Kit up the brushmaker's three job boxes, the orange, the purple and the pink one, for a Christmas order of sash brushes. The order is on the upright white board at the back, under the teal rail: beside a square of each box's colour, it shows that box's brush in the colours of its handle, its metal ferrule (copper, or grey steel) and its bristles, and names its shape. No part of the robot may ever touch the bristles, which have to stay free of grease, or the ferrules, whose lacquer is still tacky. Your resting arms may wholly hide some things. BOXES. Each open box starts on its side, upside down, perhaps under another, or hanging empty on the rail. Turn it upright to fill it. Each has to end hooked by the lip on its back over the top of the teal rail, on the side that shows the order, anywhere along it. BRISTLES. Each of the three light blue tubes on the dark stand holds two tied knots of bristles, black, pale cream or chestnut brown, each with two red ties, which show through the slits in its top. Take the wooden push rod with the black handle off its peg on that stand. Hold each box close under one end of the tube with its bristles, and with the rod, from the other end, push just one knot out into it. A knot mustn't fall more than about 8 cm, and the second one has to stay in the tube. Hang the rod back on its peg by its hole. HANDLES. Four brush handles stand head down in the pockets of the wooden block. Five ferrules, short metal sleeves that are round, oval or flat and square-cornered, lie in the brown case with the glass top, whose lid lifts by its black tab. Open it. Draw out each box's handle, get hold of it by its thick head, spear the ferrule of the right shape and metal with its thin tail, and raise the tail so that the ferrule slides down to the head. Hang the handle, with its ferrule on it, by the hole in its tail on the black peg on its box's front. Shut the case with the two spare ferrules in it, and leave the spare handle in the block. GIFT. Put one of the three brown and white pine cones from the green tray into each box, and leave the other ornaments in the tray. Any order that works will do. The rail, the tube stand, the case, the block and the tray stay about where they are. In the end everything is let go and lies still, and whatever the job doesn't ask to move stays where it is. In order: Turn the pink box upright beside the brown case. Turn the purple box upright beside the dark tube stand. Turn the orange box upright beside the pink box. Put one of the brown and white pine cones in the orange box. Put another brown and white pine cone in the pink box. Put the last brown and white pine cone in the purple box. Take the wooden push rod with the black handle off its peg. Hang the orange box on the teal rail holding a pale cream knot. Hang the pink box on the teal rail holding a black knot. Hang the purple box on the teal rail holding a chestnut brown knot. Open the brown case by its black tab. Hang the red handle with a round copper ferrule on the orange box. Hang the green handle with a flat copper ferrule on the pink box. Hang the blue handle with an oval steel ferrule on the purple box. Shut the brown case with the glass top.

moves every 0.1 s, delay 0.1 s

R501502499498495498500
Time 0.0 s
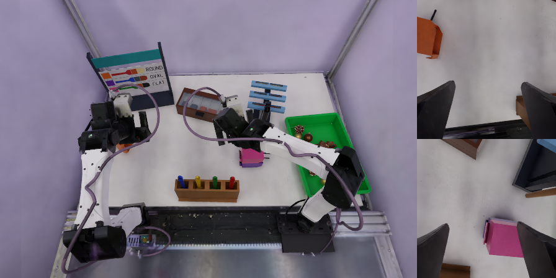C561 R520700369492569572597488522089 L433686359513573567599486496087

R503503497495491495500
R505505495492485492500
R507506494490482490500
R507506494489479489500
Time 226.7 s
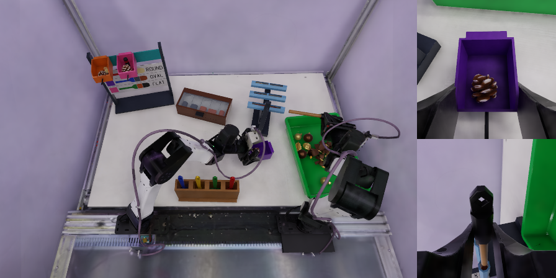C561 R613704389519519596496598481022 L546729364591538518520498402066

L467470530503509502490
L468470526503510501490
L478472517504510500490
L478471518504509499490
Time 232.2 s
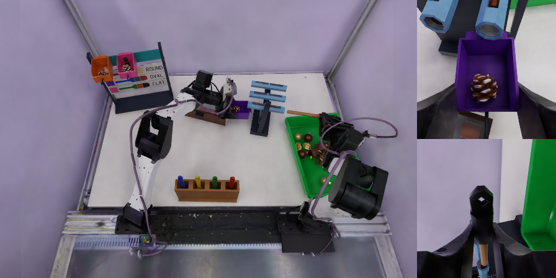C561 R611704390518520596496598480022 L526712403593536498497502400066

R493497501 L500503500
R491497501 L500503500
R492495501 L500503500
R493495500 L500503500
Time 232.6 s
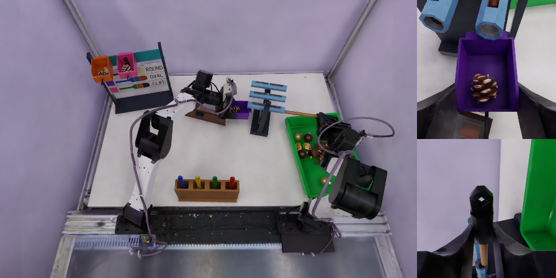C561 R608705390518521596497598480022 L526712403593536498497502400066

R496494500 L500503500
R497495499 L500503500
R496495499 L500503500
R496495499 L500502500
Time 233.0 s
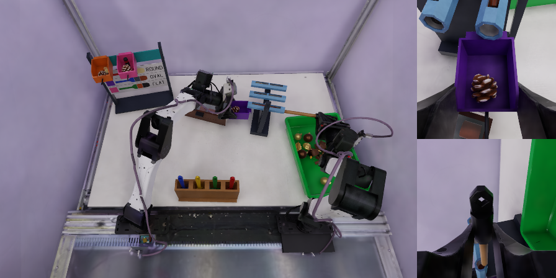C561 R608705390520521596497598480022 L526712403593536498497502400066

R496495499 L500502500
R496495500
R497497500 L500502501
R497498500
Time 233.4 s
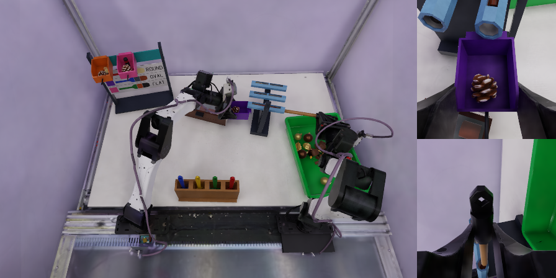C561 R608704390521519596497598481022 L526713403593536498497502400066

R500501500
hold
R501502500
R501502500
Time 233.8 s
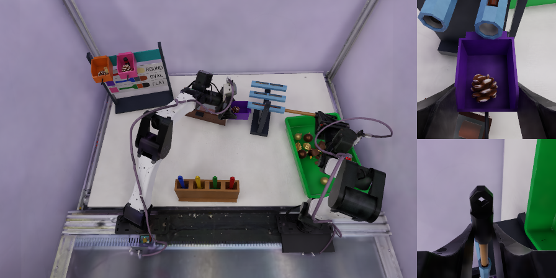C561 R607703390520519596497598481022 L526713403593536498497502400066

R501502500
R501502500
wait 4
R491502502
R482502504
R474502506
R472500506
R474499505
R475499504500503500490
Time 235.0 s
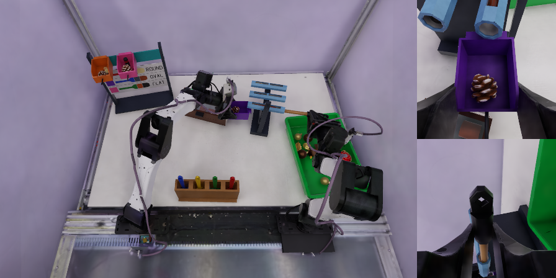C561 R598704392517520597496598481022 L526713403593536498497502400066

R484499502500503499490
R486499502500503499490
R488499502500503499490
R486499502
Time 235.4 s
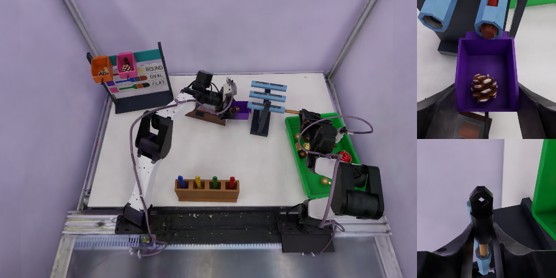C561 R591704394517520596496598481022 L526713403593536498497502400066

R490499501
R493499501
R493499502
R492499502
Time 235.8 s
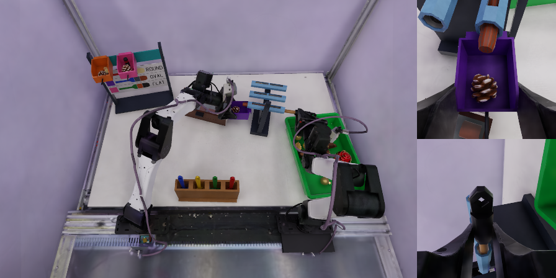C561 R588704394518520596496598481022 L526713403593536498497502400066

R491499502
R492499503
R491499503
R493499503
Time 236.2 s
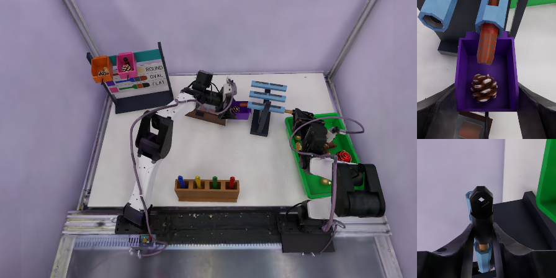C561 R585704394519520596496598481022 L526713403593536498497502400066

R496499503
R497499503
R498499503
R498499503
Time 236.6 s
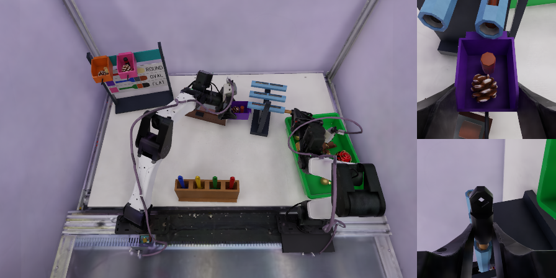C561 R584704394519520596496598481022 L526713403593536498497501400066

R497499503
R498499503
R498499503
R500499502
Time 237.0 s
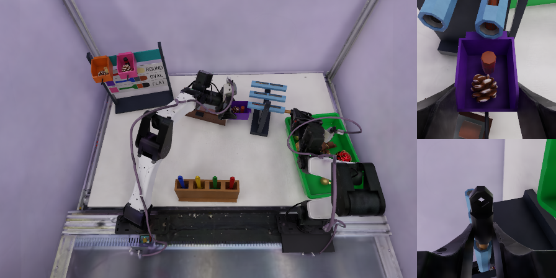C561 R583704395519520596495598481022 L526713403593536498497501400066

R501498501
R501498501
R501498500
R501498500
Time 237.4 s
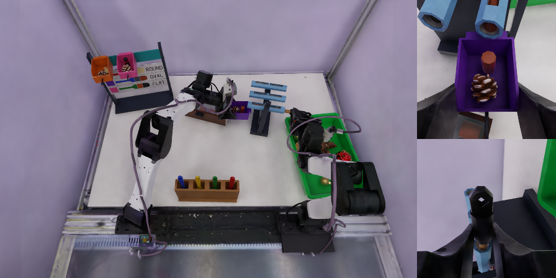C561 R583704395519520596496598480022 L526713403593536498497501400066

R501498500
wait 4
R503499499 L486500503
R505499499 L471500506
R506499498 L461497509499495502490
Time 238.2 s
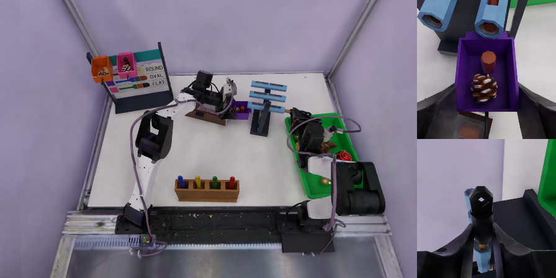C561 R583704395519520596496598480022 L526713403593536498497502400066

R505499498 L454493509498490503490
R505499498 L451485508497483504490
R504499498 L453474504497478505490
R503500499 L456460507500474505490
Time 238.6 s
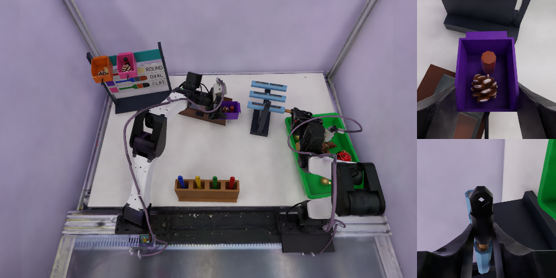C561 R584704395519520596497598480022 L513717406591541505507497400066

R502500499 L456452512502472505490
R502500499 L467462512502478503490
R502500499 L465468512501477503490
R502500499 L462474510499475503490
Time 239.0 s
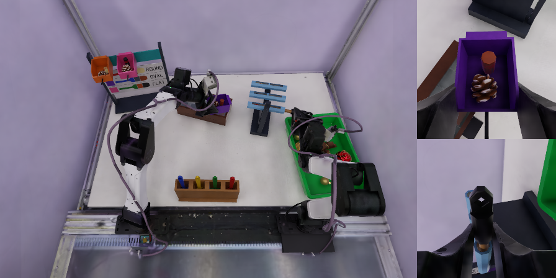C561 R584704395519520596497598480022 L503706408586546524527499404066

L468482506498479503490
L464472508500477502490
L460466509502475502490
L467472505501479502490
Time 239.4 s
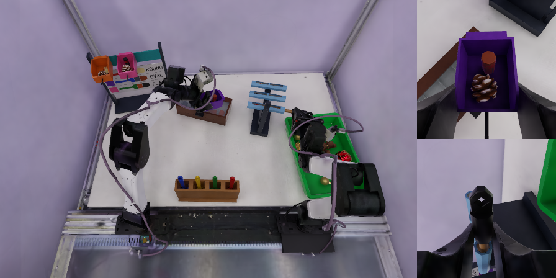C561 R585704395519520596497598480022 L495702409578550537544498410066

L462470505501476502490
L460469506501474502490
L465478503500478501490
L460475503500476501490
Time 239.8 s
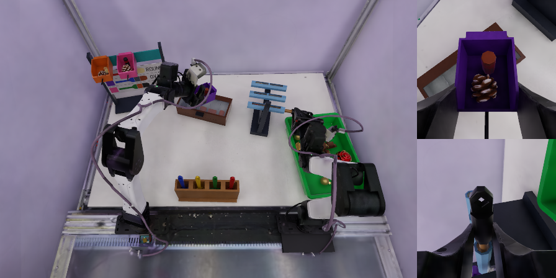C561 R585704395519520596497598480022 L487695411568551552560501420066

L457473503501474500490
L464479501500478500490
L460475502501475499490
L458472503503473499490
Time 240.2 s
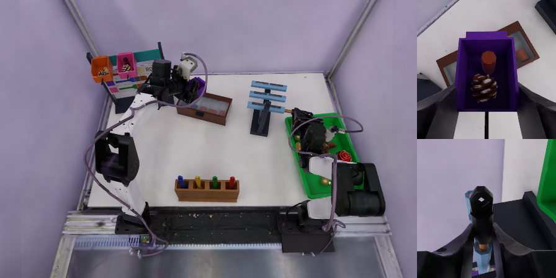C561 R585704395519520596497598480022 L479689413557552564574502432066

L464478502502477499490
L460474502503475499490
L457471502504473498490
L451468504505469497490
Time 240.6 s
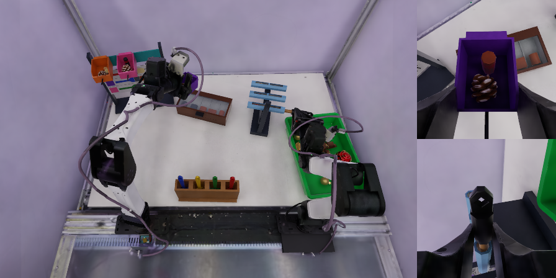C561 R585704395519520596497598481022 L471684414544552574585503447066

L447463505508467497490
L447460506509466497490
L448459507510466497490
L450460509511466496490
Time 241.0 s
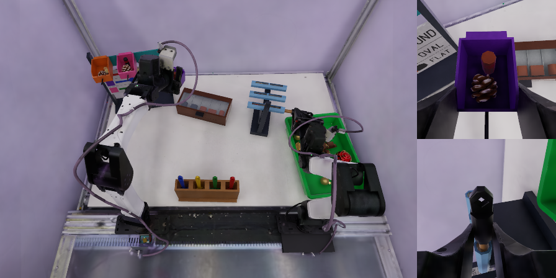C561 R585704395519520596497598481022 L459678415524550584595505470066

L451458511512466496490
L461462508511473496490
L464463510512474496490
L468469512511475496490
